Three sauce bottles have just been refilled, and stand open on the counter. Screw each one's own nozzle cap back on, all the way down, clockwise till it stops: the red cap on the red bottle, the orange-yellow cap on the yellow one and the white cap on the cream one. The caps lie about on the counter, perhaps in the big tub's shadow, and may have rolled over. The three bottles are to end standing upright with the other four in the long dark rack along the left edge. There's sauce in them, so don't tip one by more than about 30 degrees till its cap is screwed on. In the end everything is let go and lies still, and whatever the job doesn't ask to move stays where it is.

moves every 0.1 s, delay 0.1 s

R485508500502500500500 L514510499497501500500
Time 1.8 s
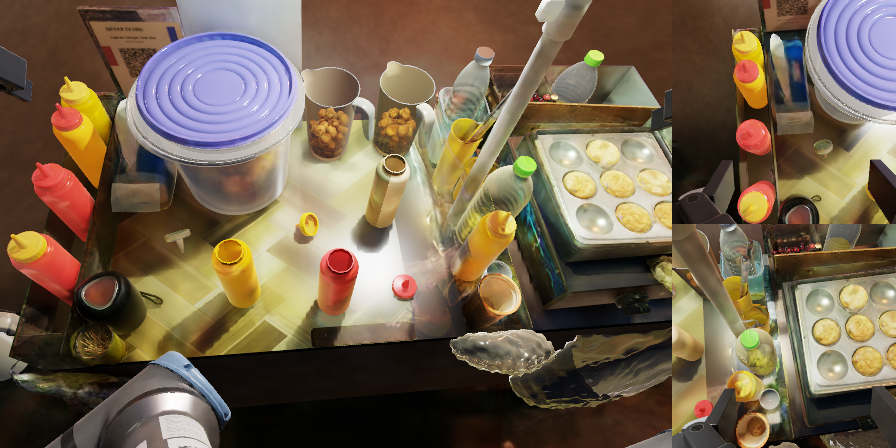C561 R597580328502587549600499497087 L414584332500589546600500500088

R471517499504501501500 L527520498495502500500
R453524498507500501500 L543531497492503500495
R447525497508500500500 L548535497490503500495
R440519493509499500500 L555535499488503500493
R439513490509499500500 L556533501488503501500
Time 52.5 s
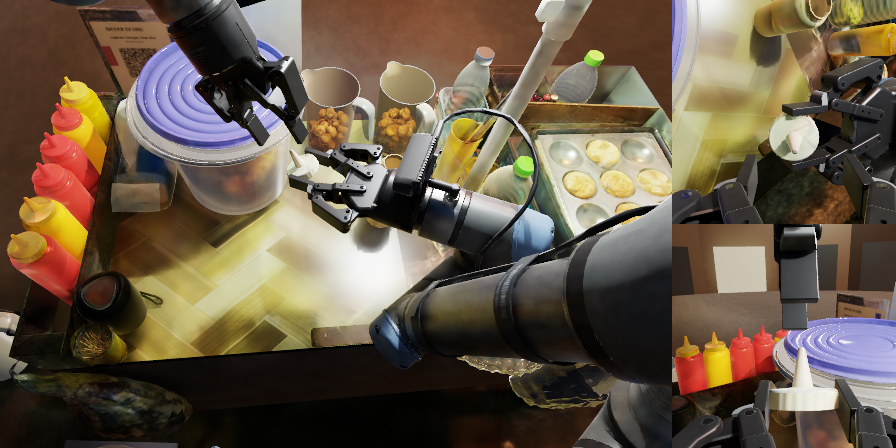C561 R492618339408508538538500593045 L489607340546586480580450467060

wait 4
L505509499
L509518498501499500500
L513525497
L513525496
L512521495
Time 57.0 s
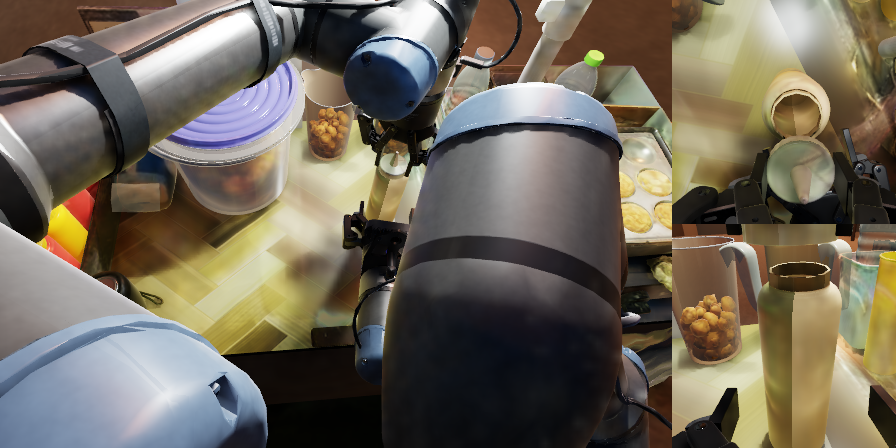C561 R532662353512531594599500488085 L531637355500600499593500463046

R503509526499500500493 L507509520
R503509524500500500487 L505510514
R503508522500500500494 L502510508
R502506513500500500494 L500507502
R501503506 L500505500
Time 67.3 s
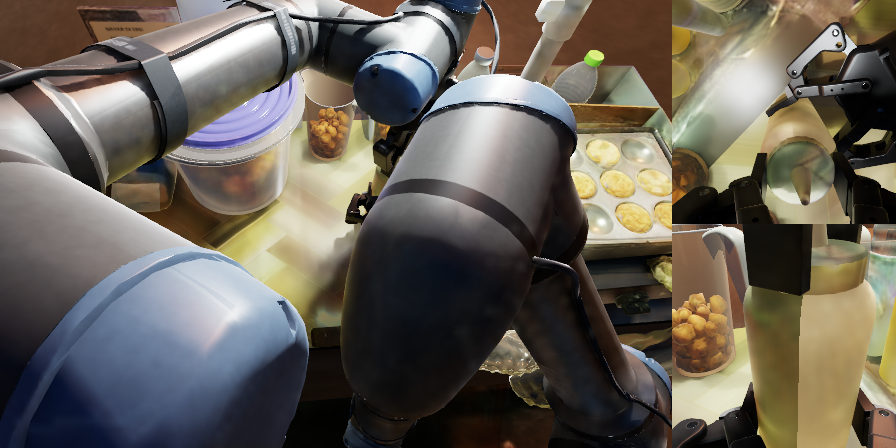C561 R533667365512532594599500488058 L533645361500600499432499427046

L499499499500525500490
L499499500500526500490
L500499500500525500490
L500499500500516500490
L500499499500506500490
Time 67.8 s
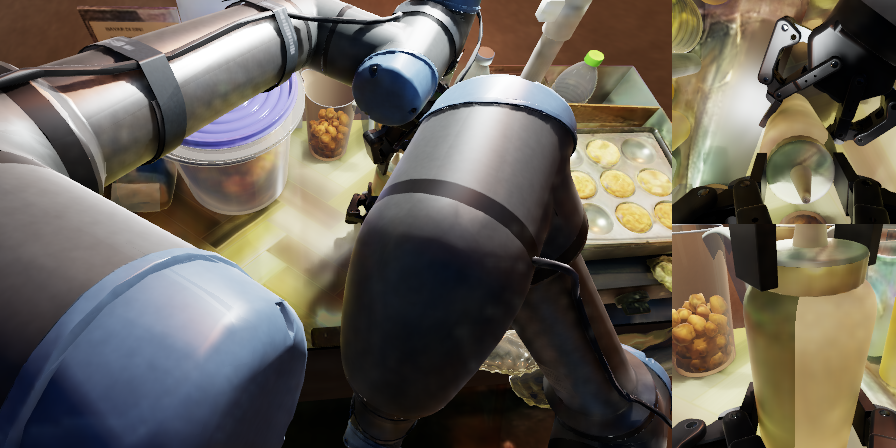C561 R533667365512532594599500488058 L533645361500600499409499458046

hold
hold
hold
R500499499500500499529
R500499499500500499529
R500498496499500499529 L500491500
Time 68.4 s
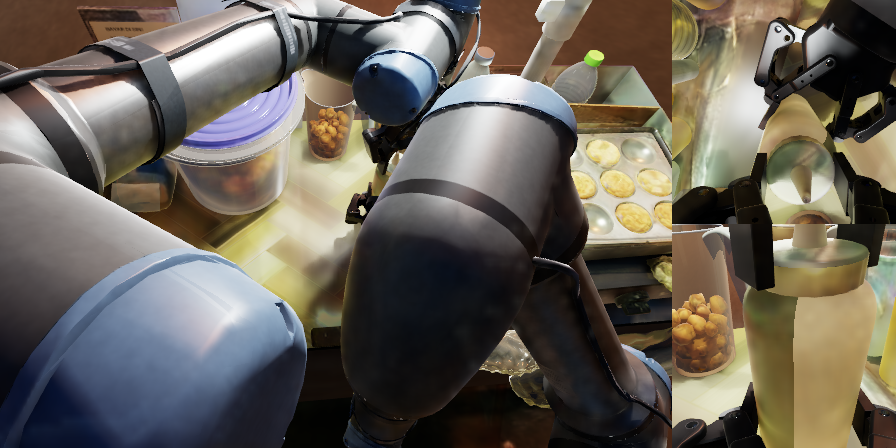C561 R533666365512532594599500488061 L533644361500600499408499460046

R500498494498500500522 L500483500
R498494481493500501509 L499462501501499500490
R496491470488500502500 L497447501501498500490
R495488465486500503500 L488438501501490499490
R496490467487500502500 L479440500501483499490
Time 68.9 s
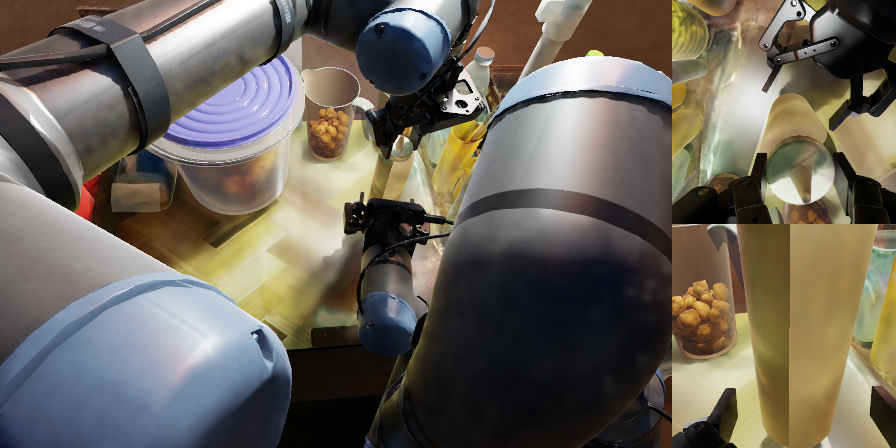C561 R532664357512541590599499488087 L532631361499600499409499458046

R497494480492500501500 L470443499500475499490
R499497491497500501500 L467445499500473500490
L464446499500471500490
L464446499500471500490
L461448497500470499490
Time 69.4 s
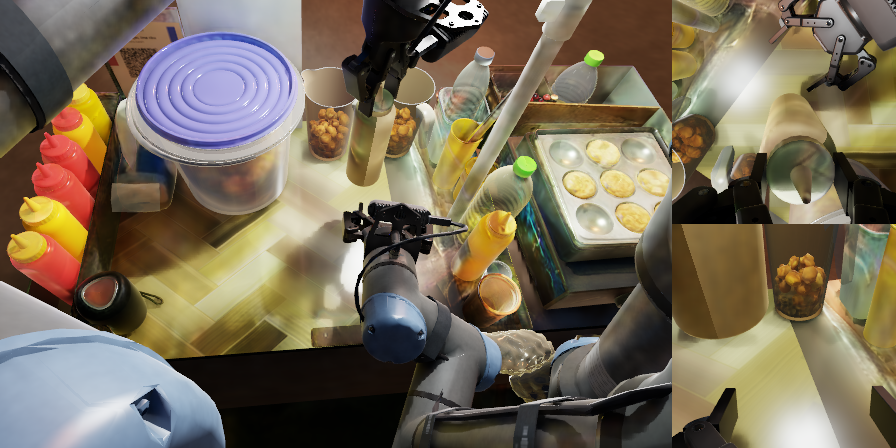C561 R531662351511550586599500488087 L518606360500600499432499426046

L459450494500470499490
L455455489501469499490
L452459487500468499490
L448469482500467499490
L446475479500468499490
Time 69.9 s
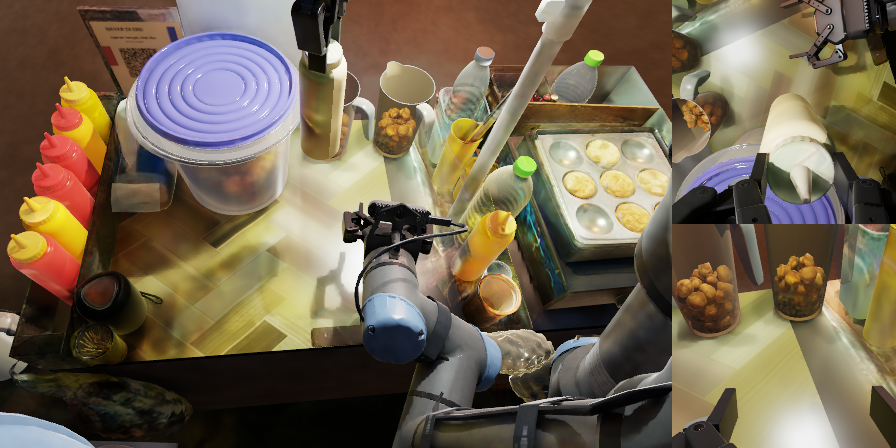C561 R531662351511550586599500488087 L498585355502600499476500403046

L445483474501469499490
L444487473500470499490
L445494470500471499490
L445498470500472499490
L446502468501473499490
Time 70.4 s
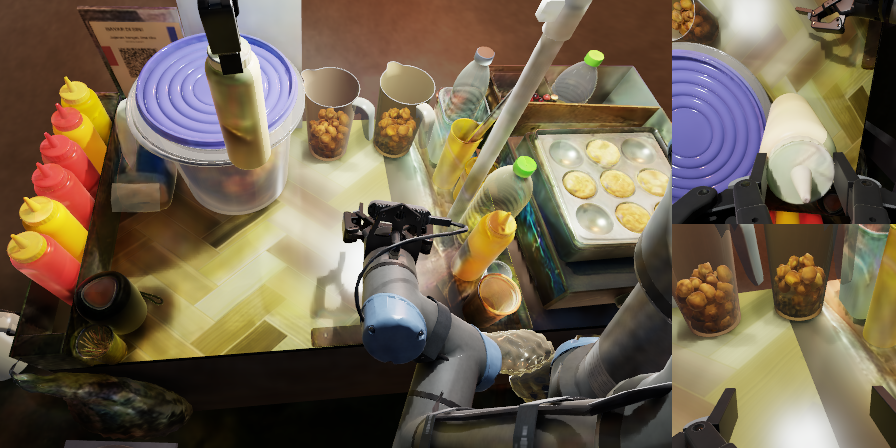C561 R532662351511550586599500488087 L473579343503600500524500403046

L445504469501474499490
L446505468500474500490
L446505468500473500490
L446505468500472500490
L445506468501472500490
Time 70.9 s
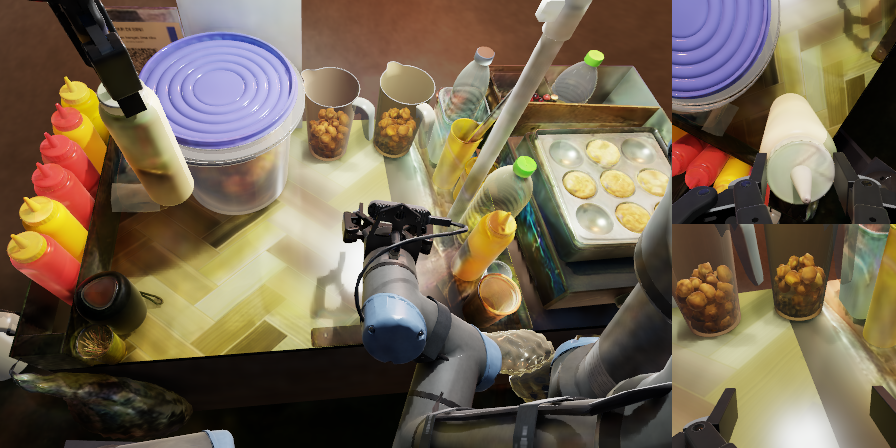C561 R531662351511550586599500488087 L448581329503600502562500422046

L446506468500472500490
L446507467500471500490
L446507468499469500490
L445508468499468501490
L446508468498467501490
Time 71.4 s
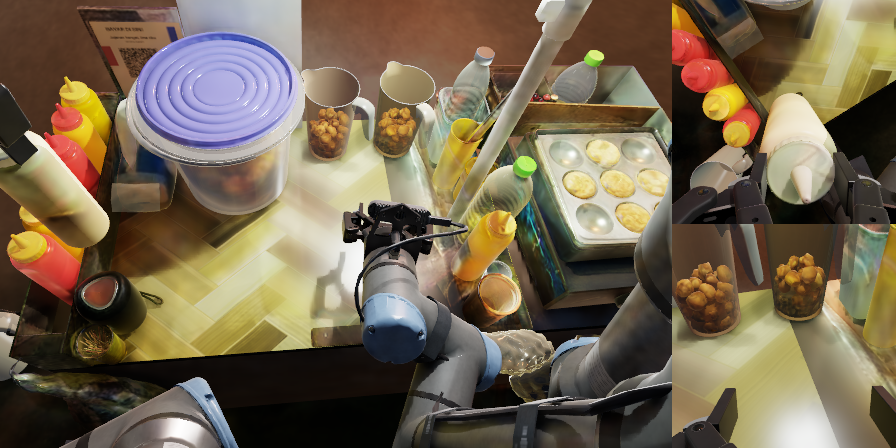C561 R531662351511550586599500488087 L423584314502600503591500459046

L446508468497466501490
L452507471497469500490
L457507475498473500490
L476504486499485500490
L490502494499494500490
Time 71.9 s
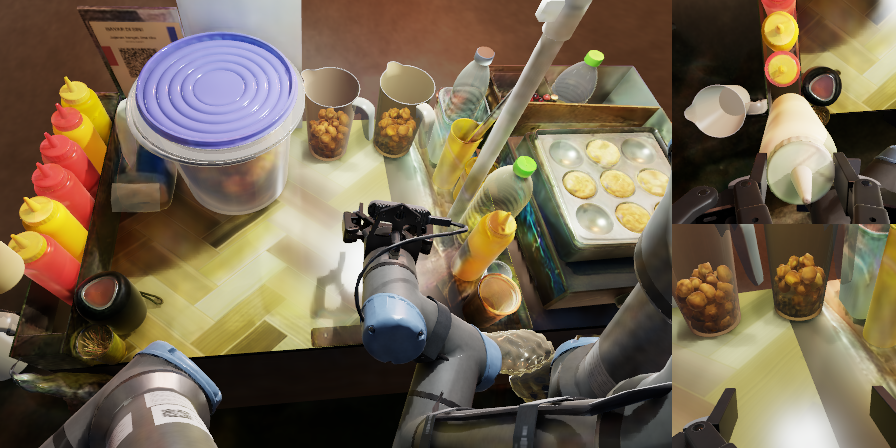C561 R531662351511550586599500488087 L401588301500600500600500505046

hold
hold
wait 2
L500513503501499500490
L500527505
L501537505
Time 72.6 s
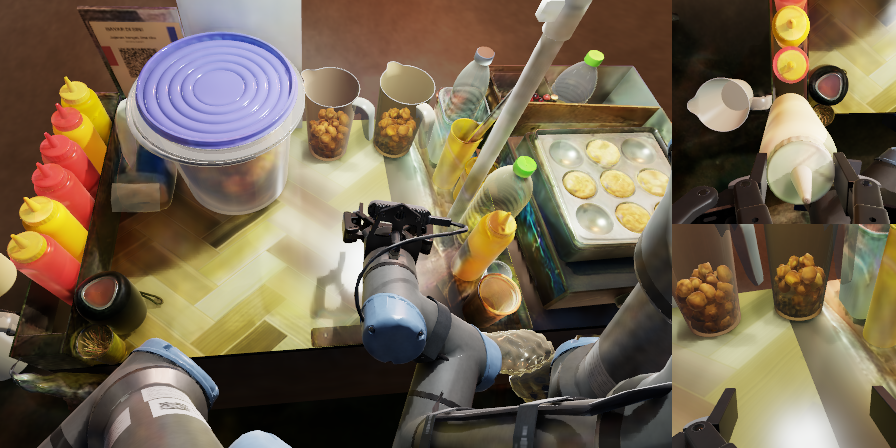C561 R532662351511550586599500488087 L400590301500600500600500508046

L501535502
L501533500
L500532500
L500532500
L500533500
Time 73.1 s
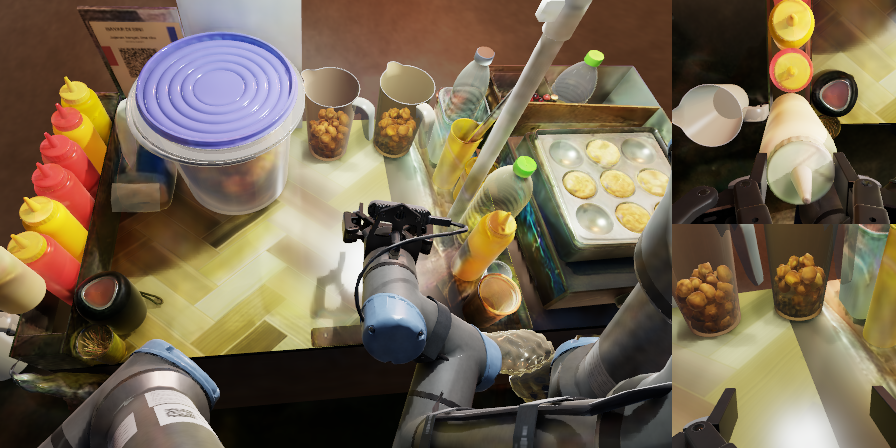C561 R532662351511550586599500488087 L400606302500600500600500509046

L500532500
L500532500
L500534500
L500537499
L500540499
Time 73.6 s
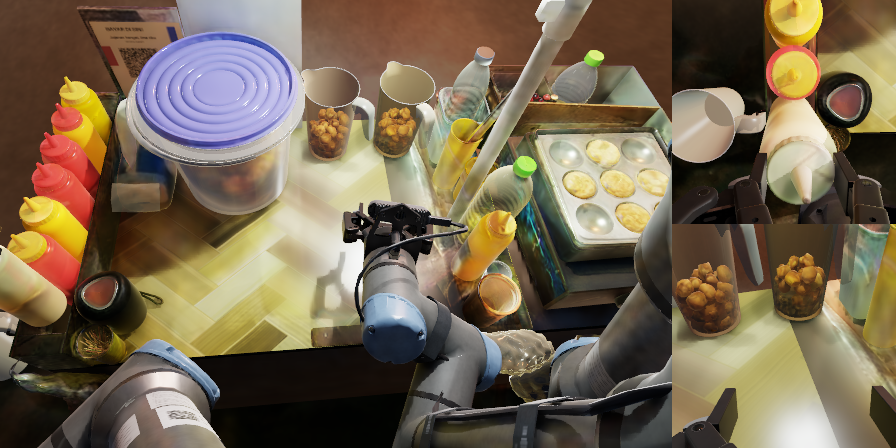C561 R532662351511550586599500488087 L400621302500600500600500509046

L500541498
L500538499
L500533499
L500523500
L500516499
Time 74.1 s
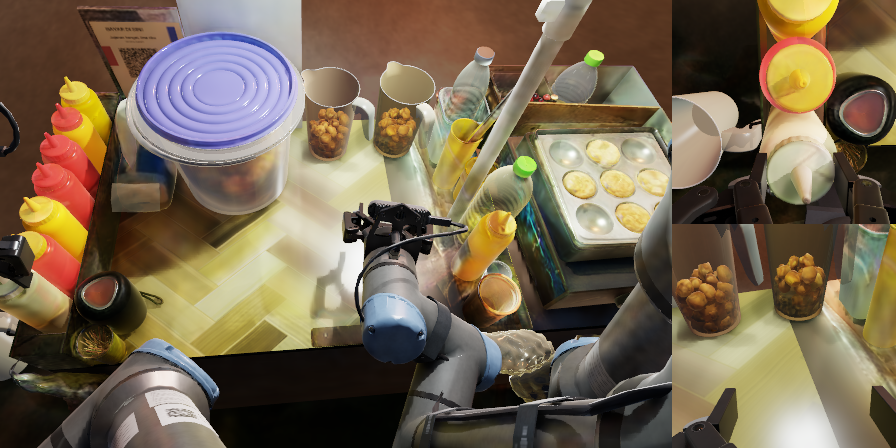C561 R532662351511550586599500488087 L400638301500600500600500509046

L500507500
L500504500
hold
hold
hold
L500500500500500500514
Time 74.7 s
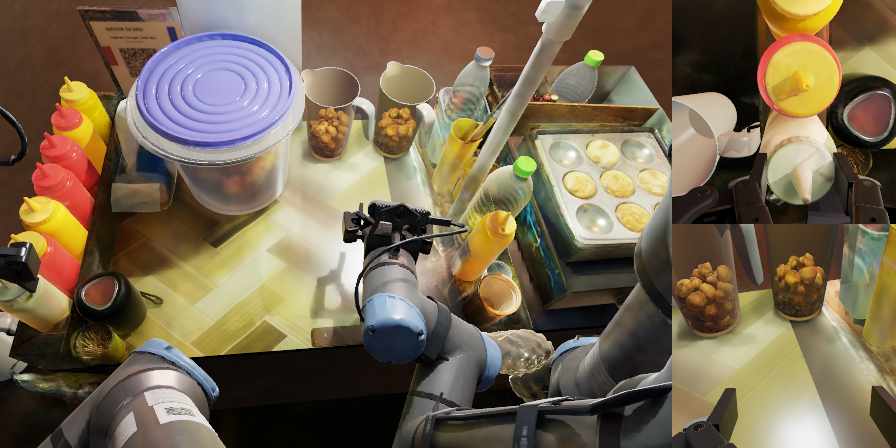C561 R532662351511550586599500488087 L400641301500600500600500509046

L500499500500500500514
L500492500500500500514
L500485500500500500511
L500465500
L500451500
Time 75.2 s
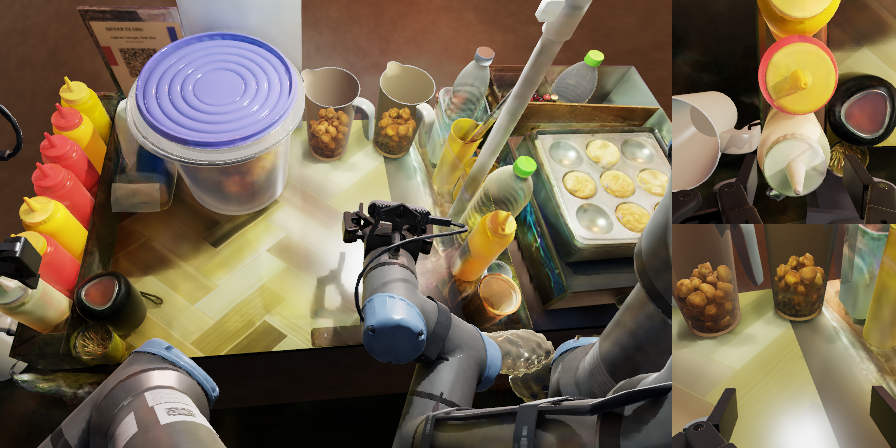C561 R532662351511550586599500488087 L400637301500600500600500509060

L500439500500500500512
L500439500500500500512
L500445500500500500520
L500453500500500500509
L500474500500500500508
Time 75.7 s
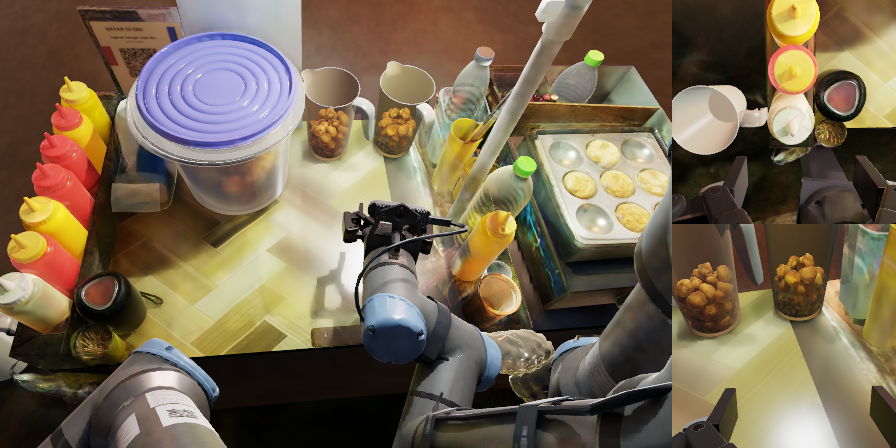C561 R532662351511550586599500488087 L400612301500600500600500509076

L500489500
hold
hold
hold
hold
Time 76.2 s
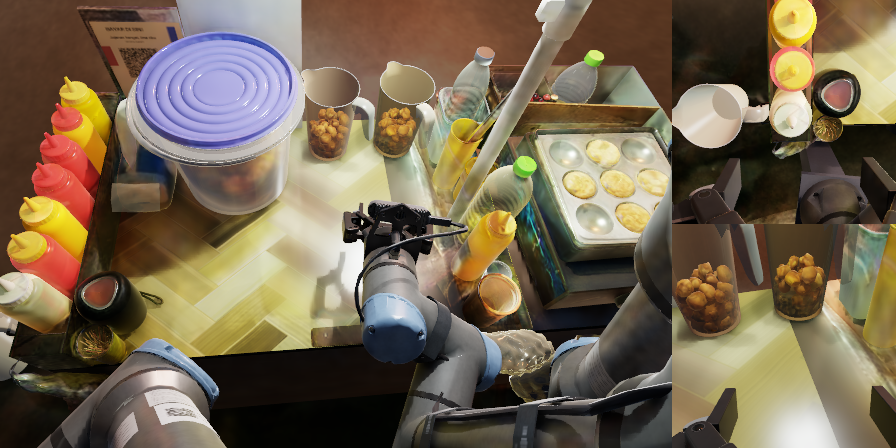C561 R532662351511550586599500488087 L400607301500600500600500509080

hold
hold
hold
hold
hold
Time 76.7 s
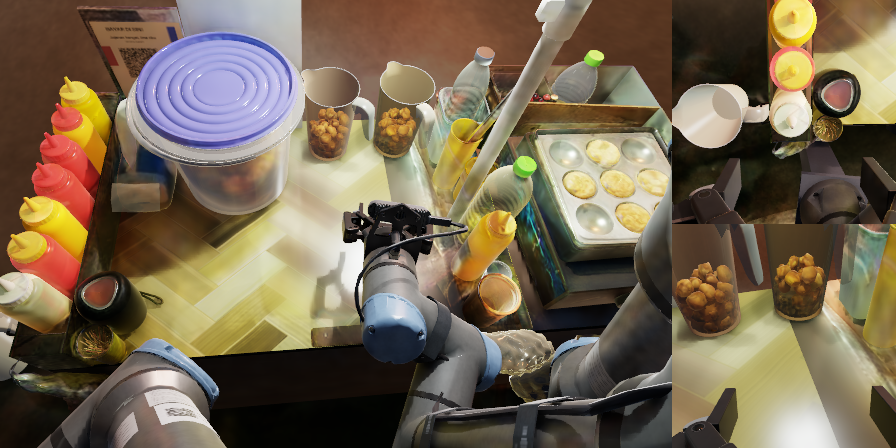C561 R532662351511550586599500488087 L400607301500600500600500509080

hold
hold
hold
hold
hold
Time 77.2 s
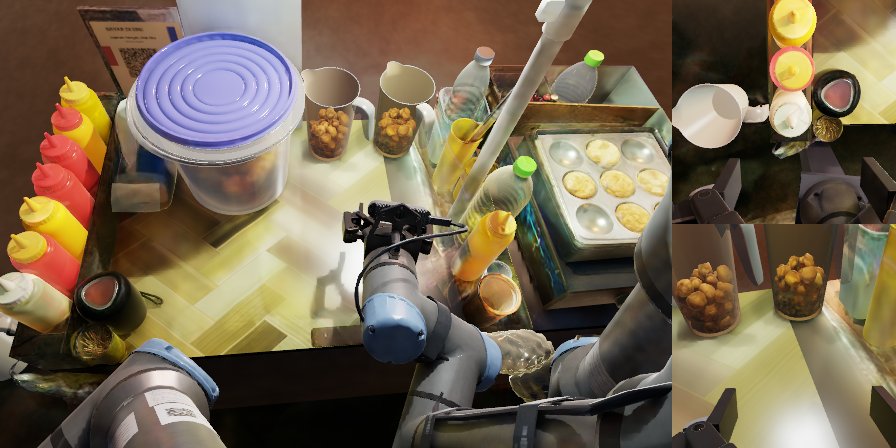C561 R532662351511550586599500488087 L400607301500600500600500509080

done
